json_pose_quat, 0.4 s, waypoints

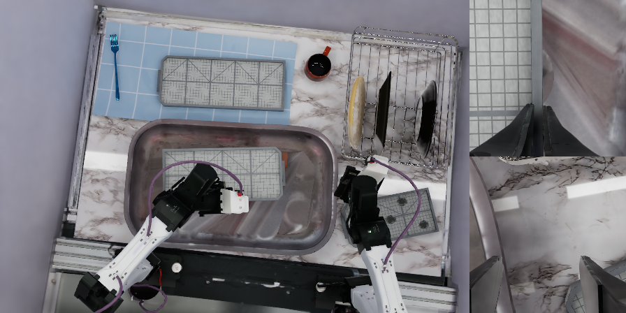R 310 -251 143, 71 -5 -70, -13 -99 -7, 49. L 210 96 169, 12 -66 -74, -99 -15 -2, 7. Camera 148 55 1505, 14 2 -99, 13 -99 0
{"right": {"position": [0.310, -0.251, 0.143], "rotation": [0.007, -0.920, 0.075, -0.386], "gripper": 0.049}, "left": {"position": [0.210, 0.096, 0.169], "rotation": [0.227, 0.706, -0.610, 0.278], "gripper": 0.007}}

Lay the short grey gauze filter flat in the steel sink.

{"right": {"position": [0.295, -0.338, 0.138], "rotation": [-0.128, -0.858, 0.349, -0.354], "gripper": 0.043}, "left": {"position": [0.333, 0.111, 0.186], "rotation": [0.207, 0.682, -0.624, 0.319], "gripper": 0.000}}
